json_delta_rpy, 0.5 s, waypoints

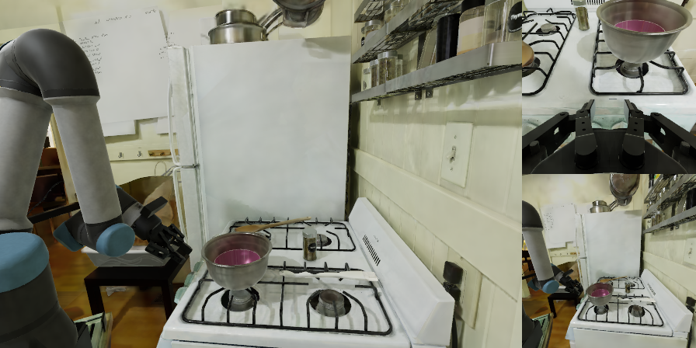R 266 226 58, 73 -24 -64, -32 -95 0, 42. Camera 372 -487 429, 18 96 -21, 98 -19 -4

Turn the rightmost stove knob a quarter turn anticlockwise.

{"arm": {"position": {"x": -48.0, "y": -5.3, "z": -92.5}, "rotation": {"roll": -0.7, "pitch": -1.3, "yaw": 0.6}, "grip": 0.50}}
